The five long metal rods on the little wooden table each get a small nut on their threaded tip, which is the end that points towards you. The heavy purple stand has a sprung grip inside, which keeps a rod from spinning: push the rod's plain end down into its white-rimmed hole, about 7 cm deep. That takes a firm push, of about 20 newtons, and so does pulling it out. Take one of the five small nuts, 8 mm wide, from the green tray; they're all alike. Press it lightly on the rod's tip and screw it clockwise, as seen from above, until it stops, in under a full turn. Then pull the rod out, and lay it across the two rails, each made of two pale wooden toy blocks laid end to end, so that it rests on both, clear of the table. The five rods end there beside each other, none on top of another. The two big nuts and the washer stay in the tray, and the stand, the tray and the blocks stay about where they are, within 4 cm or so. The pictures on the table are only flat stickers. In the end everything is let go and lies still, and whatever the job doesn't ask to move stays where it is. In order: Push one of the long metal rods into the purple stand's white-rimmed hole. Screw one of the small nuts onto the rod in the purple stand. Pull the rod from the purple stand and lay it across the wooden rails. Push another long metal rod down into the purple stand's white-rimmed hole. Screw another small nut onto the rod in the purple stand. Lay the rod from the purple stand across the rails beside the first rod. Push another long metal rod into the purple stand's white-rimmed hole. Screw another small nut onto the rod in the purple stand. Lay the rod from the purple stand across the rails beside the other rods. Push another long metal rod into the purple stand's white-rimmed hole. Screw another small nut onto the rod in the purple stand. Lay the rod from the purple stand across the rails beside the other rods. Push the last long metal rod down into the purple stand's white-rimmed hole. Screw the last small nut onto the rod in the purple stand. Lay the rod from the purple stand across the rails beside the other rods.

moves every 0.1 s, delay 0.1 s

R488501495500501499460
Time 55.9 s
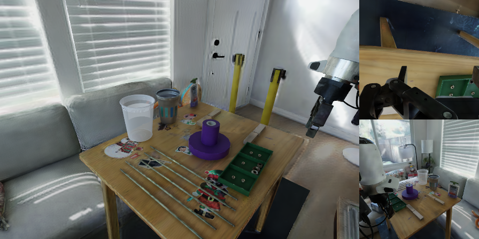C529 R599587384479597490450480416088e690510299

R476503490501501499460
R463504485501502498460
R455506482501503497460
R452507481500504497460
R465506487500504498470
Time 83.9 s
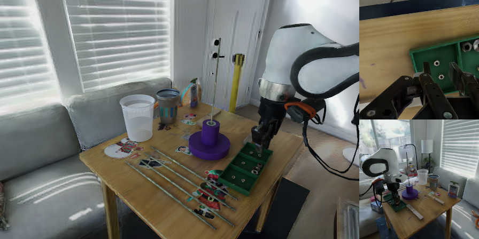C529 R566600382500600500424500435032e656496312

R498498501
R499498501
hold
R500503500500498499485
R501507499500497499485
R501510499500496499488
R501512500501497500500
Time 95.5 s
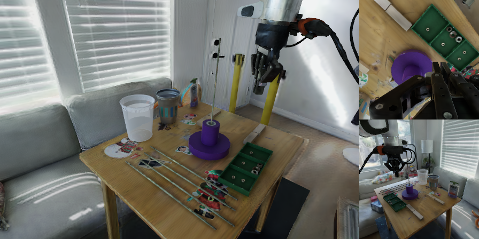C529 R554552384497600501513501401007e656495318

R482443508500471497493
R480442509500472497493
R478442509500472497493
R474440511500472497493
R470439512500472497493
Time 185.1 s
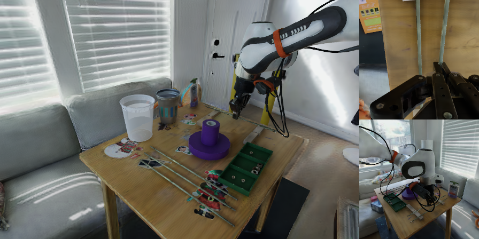C529 R558602435493600505433499426005e626499336

R501503504501494500495
R501501505502494499495
R501500505502494499495
R502500505502494499495
R502500505501494499495
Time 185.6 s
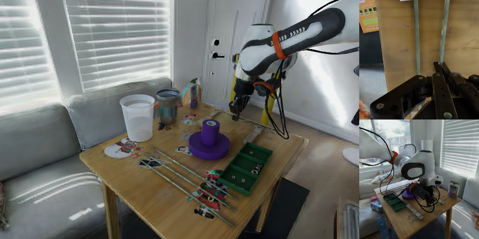C529 R558603435492600506434499425005e625499336

R503500504501495499495
R502499504501497499495
R500498502
R500498501
R500498501
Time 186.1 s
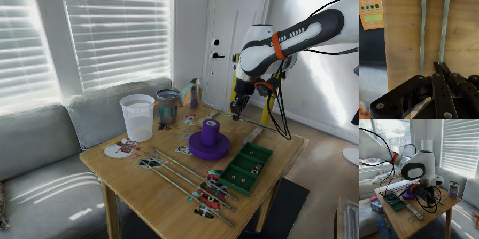C529 R558603436492600506437500422005e625499336

R500498501
R501498501
R501498501
hold
hold
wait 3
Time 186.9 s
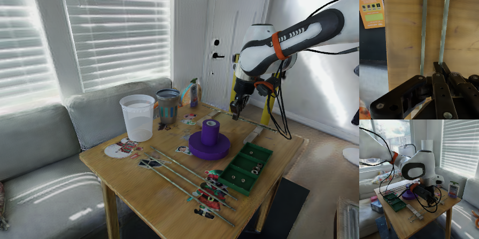C529 R558603436493600507438501422005e625499336

hold
R500503499
R500506499
R500506499
R500505499
R499505499499501501514
R499504498499501501510
R498504498499501501509
R498504498
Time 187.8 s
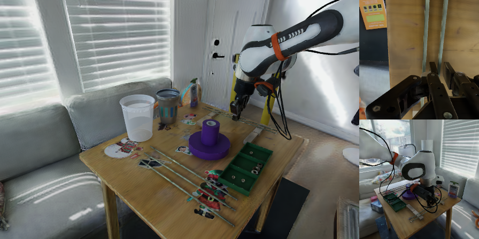C529 R559603437494600507438501422016e624500336

R498492498
R498479498
R490464485499501501508
R482452470498501500508
R474447453497501500506
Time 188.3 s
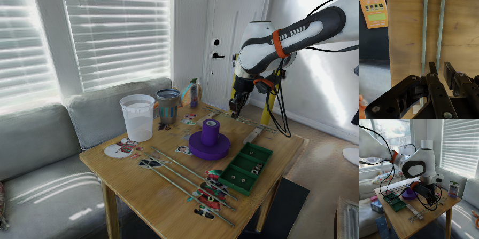C529 R557599436494600508437503422020e627499337

R470446444496501501500
R469450440496501501500
R470452439497501501500
R474462444497501500500
R478471450
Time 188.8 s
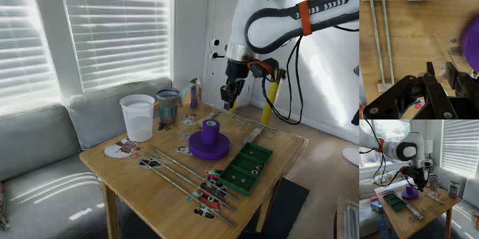C529 R544581417494600505436500423023e640497338

R481478456498501498500
R489486470499501497500
R488490470499501497500
R486492467499501496500
R482493462499501496500
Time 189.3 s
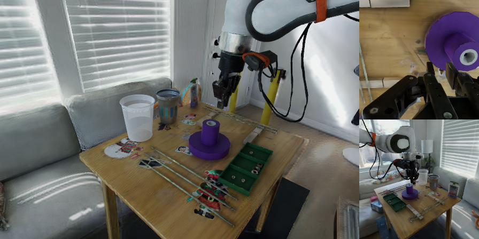C529 R536574403494600503436498423023e642496338

R486495469500501497500
R484498468500501497500
R483501467499502497500
R480502462499502496500
R483502469499502497500
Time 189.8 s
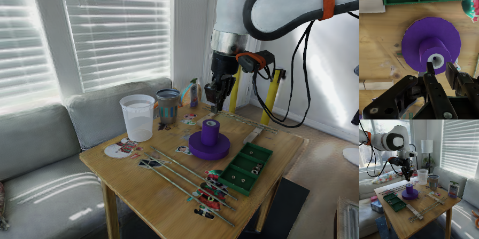C529 R529572390495600503436499423023e640496336

R481507468499502497500
R481511466498502497500
R478514462498502497500
R482512470499501497500
R481516471
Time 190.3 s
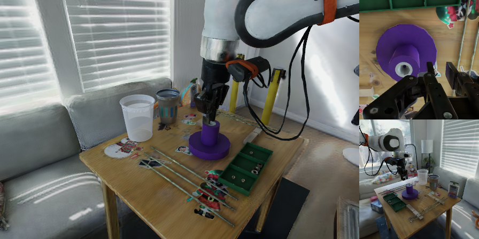C529 R522575378497600502435499424023e636496333

R479520471499502498500
R477524468
R481520475
R481524475
R481528473
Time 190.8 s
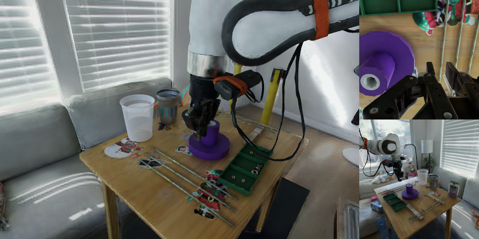C529 R515581367499600501435500424023e629497329

R480532470
R485528475
R485529475
R486528477499502499500
R487527477
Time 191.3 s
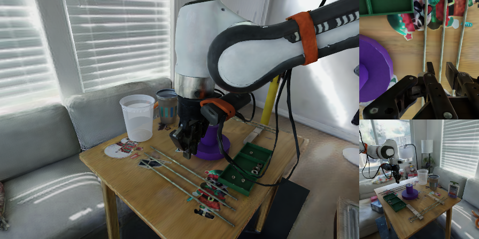C529 R509590358499600502435501424023e623499325

R489526479
R491521483
R492517485
R494514487
R495512488
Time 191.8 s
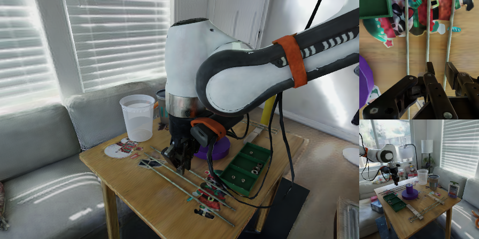C529 R505597352500600501435501424023e618501322

R495511489
R496510490
R496510490
R496510490
R496509491
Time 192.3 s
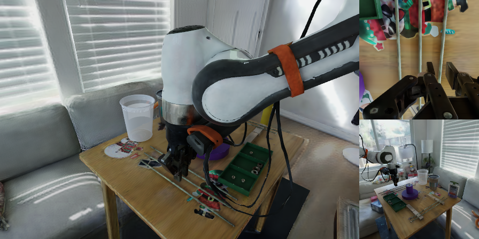C529 R503600350500600501435501424023e616501321

R498507493
R499505495
R499504496
R499503496
R499503496
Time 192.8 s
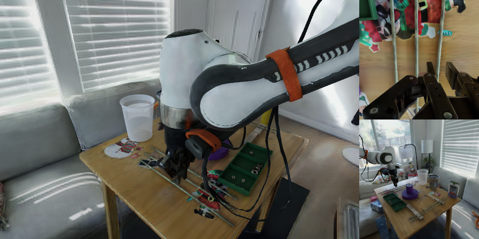C529 R503601349500600501434501425023e615502320

R500503497
R500502498
R501502500
hold
hold
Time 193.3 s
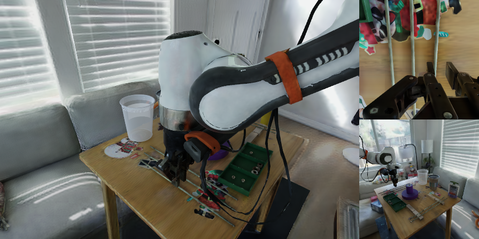C529 R502602348500600501434501425023e615502320

hold
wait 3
R501503499
R501506499
R501509499
R501509499
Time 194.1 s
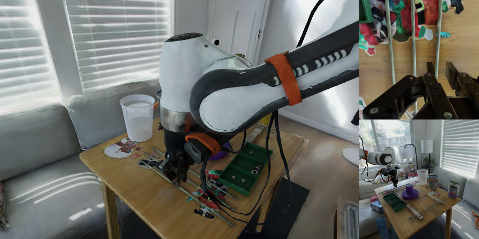C529 R503603348500600501433501425023e615502320

R500509499
R499509500
R499508500
R499507500
R499505500
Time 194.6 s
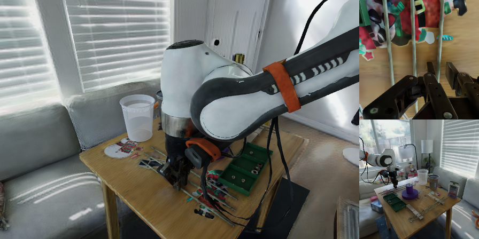C529 R503606348500600501433501426023e614502319

R499503500
R499502500
hold
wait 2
R499501500499498500477
R499501500499499500477
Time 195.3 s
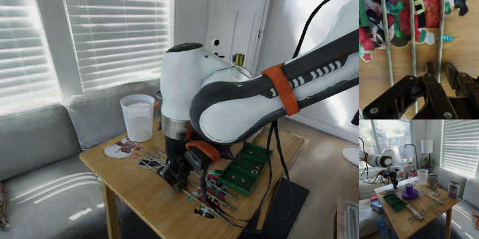C529 R503607347500600501433501426022e614502319

R499501501499499500481
R500500502500500500491
hold
hold
R500488502
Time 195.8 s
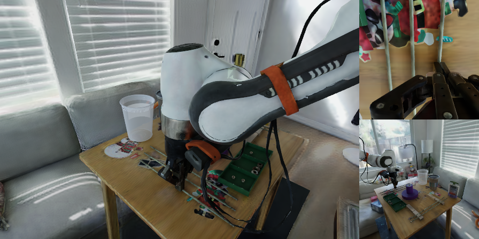C529 R503607347500600500434500425004e614502320

R500475502499500499496
R504459507493505499496
R508446511487509499496
R513439515481513499496
R515438517478515499496
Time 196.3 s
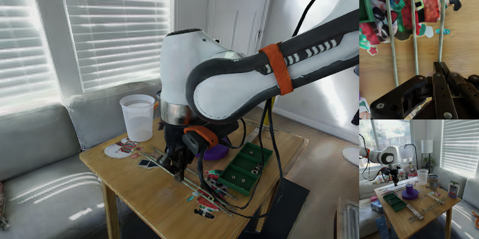C529 R503599350500600494430495429005e614502321

R516440517476515499496
R516442515476515498496
R514445514477515498496
R513447514477515498496
R512449514478515498496
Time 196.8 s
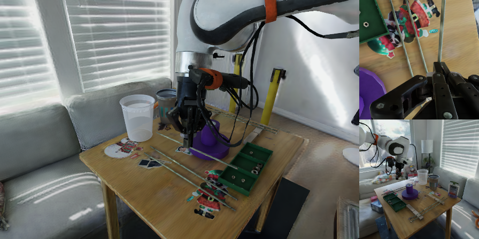C529 R508579358495593464417476449005e617501328

R512451515478516497496
R511454516478517496496
R510456516478517495496
R509458516478517494496
R509460516478517493496
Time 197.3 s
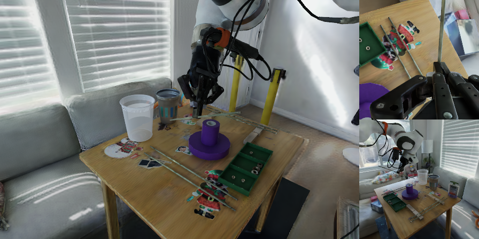C529 R513562365485578440410463475005e618502334

R509461517477517493496
R509462517477517493496
R510464517477517493496
R510465516477516493496
R511467515476516493496
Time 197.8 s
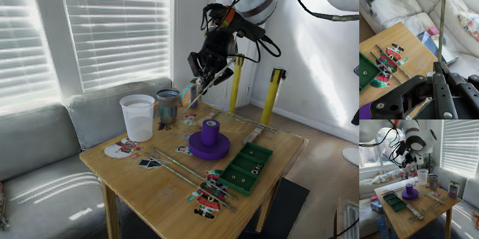C529 R516548373471558424408462505005e617503340

R511469515476516493496
R512474515475516493496
R513477513474516494496
R514482512473515494496
R515485511473515495496
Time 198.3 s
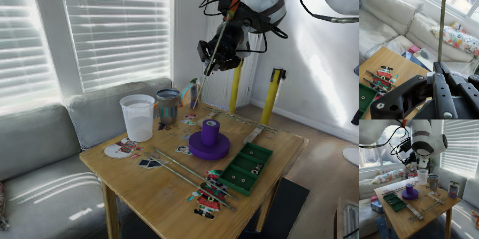C529 R519539382456537418411469534005e619503344

R516488510472515495496
R517490510472515495496
R517491508472515496496
R516491507474514496496
R513491502478511497496
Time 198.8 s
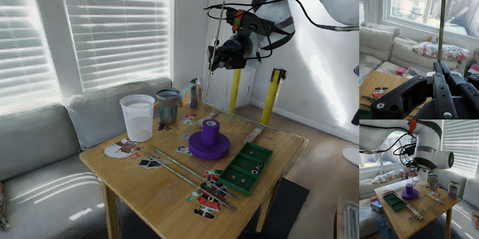C529 R523538390440515421420483558005e622503346

R511490501481509497496
R509490499483508497496
R507490498486506496496
R505494495489504497496
R504497494492502497496
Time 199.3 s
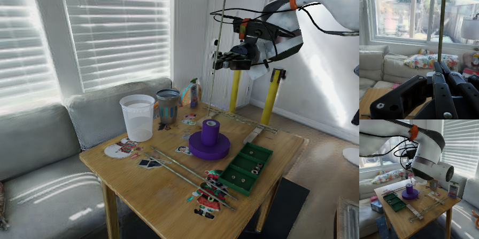C529 R525538394432503427427494568005e626501345

R503500493493501497496
R502501493494500497496
R502499493495500497496
R501497494496500497496
R501496494496500498496
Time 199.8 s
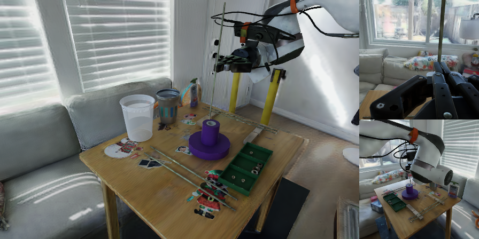C529 R526540394431501428428496569005e626501345

R501495494496500498496
R501495494496500498496
R501495494496500498496
R501495494496500498496
R501495495497500498496
R500496496
R500497498
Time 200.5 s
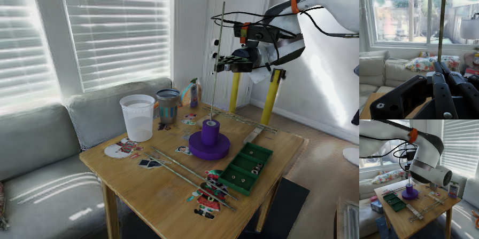C529 R526539392431500427427499569005e627501345

hold
hold
R501502501
R500502501
hold
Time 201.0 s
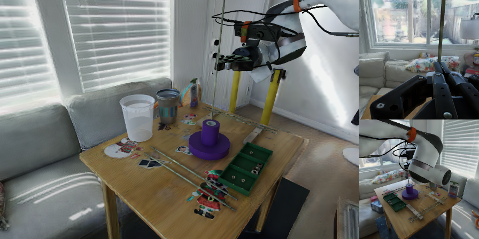C529 R526538392431500428428500569005e628500344

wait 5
R500506501
R499510502
R499514502
R500516502
R500515502
R501514501
R502514501
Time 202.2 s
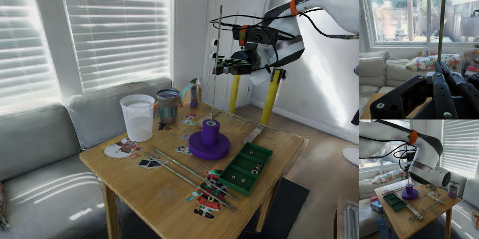C529 R526541392431500428428502569005e627501344

R502513501
R503512501
R503508502
R503505502
R503504501
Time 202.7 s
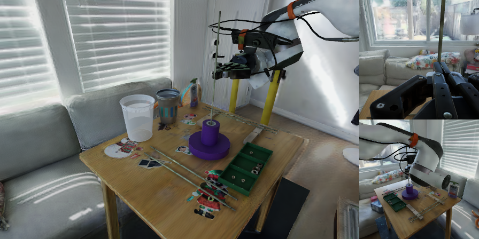C529 R525544392431501428428502569005e626501345

R503504501
R503504501
R503503501
R502501500
hold
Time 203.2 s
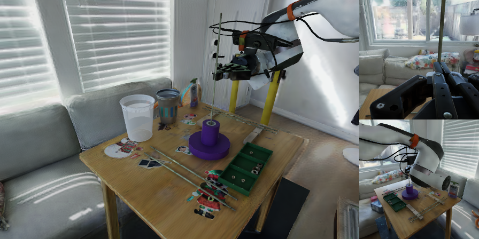C529 R526545393431501428428500569005e625501345

hold
hold
hold
hold
hold
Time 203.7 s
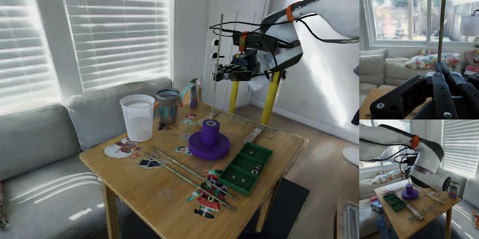C529 R526546393431500428428500569005e625502345

R499505500
R499512500500500499496
R498519500500500498496
R498524500501501497496
R498526500501501497496
R499529500501501496496
R499533500501501496496
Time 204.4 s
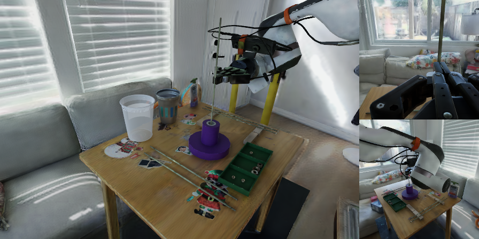C529 R526548392431500427427501569005e624502346

R499537500502501495496
R498541500502501495496
R498544500502501495496
R498546500502501495496
R497548500502501494496
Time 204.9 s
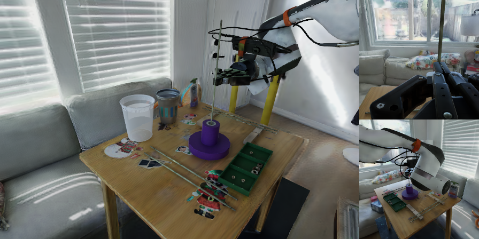C529 R526550392431499428428500569005e623503346

R497550500502501494496
R497551500503501494496
R497553500503501493496
R497554500503501493496
R500500500500500500496
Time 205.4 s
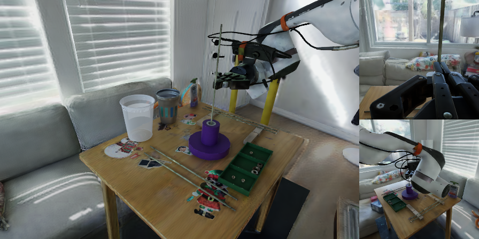C529 R526552393431497428428500569005e622503347

hold
hold
hold
hold
R499510500502500497496
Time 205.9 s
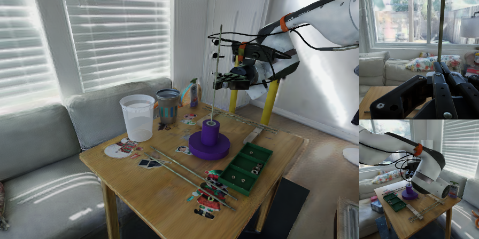C529 R526552393431497428428500569005e622503347

R498520499504501494496
R497524499504501493496
R497528499504501492496
R497532499504501492496
R497535500504502492496
R497539500504502492496
R497543500504502492496
R497546500504501492496
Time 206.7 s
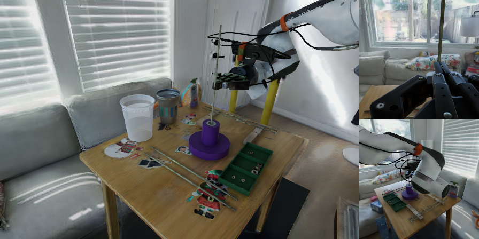C529 R526552392431498428428500569005e622503347

R498548499504501492496
R498551499504501492496
R498554499504501493496
R498556499504501493496
R497557499503501493496
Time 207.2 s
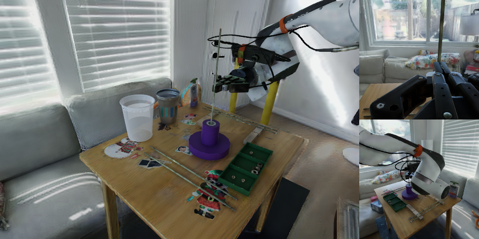C529 R526555393431498428428500569005e622504348

R497558499503501492496
R497557499503500493496
R497553499503500492496
R497551499503500492496
R498532500503500495496
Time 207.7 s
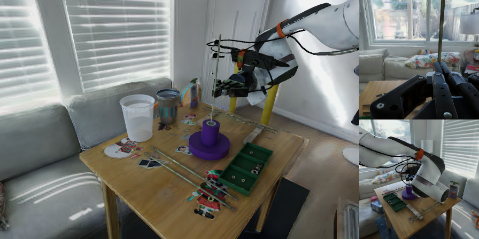C529 R526558393431498428428500569005e620504348

R499513500503499497496
R499512500503499497496
R499513500503499497496
R499513500503499497496
R499513500503499497496
R499513500503499497496
R499513500503499497496
R499512500503500497496
R499512500502500497496
R499512500502500497496
